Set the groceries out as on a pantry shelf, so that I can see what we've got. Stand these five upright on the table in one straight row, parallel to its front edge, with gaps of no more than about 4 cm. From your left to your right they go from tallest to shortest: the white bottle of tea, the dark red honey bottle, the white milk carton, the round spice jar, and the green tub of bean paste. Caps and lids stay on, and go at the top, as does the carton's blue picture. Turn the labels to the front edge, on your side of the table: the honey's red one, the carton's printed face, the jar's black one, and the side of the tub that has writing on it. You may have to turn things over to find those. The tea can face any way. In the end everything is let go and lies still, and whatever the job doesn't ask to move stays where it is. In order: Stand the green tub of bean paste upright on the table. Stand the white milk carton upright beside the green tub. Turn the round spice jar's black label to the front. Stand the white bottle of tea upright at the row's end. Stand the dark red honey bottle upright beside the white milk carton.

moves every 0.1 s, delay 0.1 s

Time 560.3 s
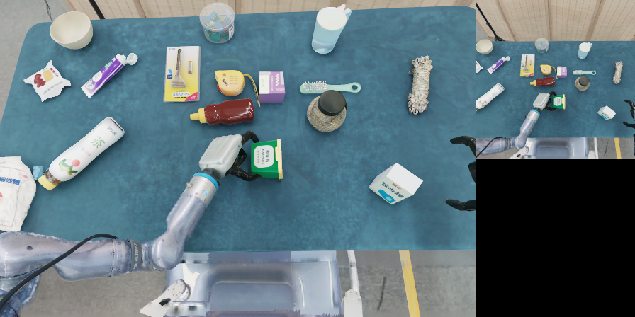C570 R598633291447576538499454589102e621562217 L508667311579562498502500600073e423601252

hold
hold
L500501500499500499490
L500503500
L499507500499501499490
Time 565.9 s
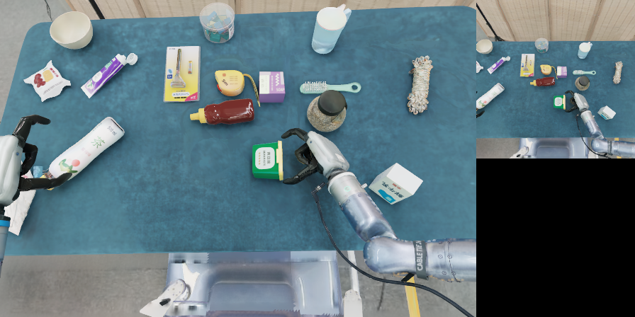C570 R525664310407538502502500600102e596588251 L415620301539574555475451584090e383560222

R496503499
R495504500
R494505499
R494504500
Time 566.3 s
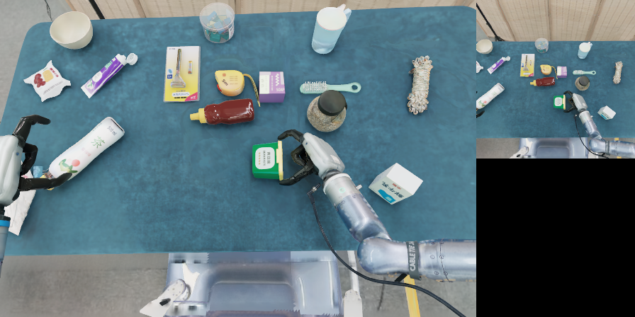C570 R523666310407538501501500600102e594590251 L415620301539574555475451584090e383560222

R494504500
R494504500
R494504500
R494504501
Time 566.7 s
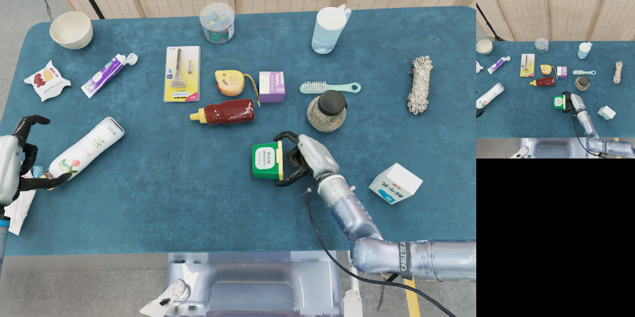C570 R521667310408538501501500600102e592591251 L415620301539574555475451584090e383560222

R496503500
hold
hold
hold
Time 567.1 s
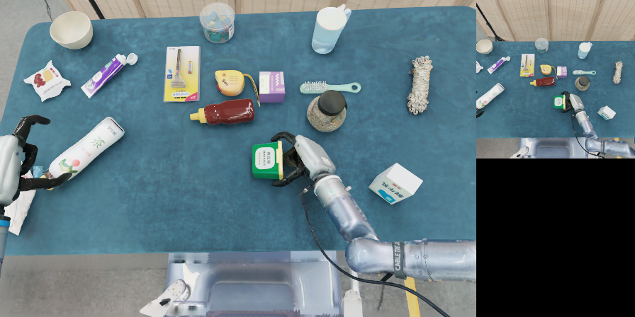C570 R519668310407538501501500600102e591592251 L415620301539574555475451584090e383560222

hold
R500500500501500500460
R500500500501500500460
R500500500500500500460
R500500500500500500460
